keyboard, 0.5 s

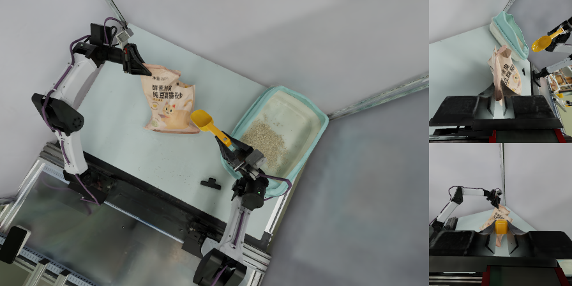R 26 562 84, -60 -30 74, 77 4 64, 21. L -271 727 387, 97 17 -15, -2 -62 -78, 12. Camera 907, 1 99 11, 100 -1 0

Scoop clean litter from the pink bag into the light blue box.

R> a14 r19 s9 k2 e3 l2 x21 L> a5 r42 s54 i15 e3 l2 x12
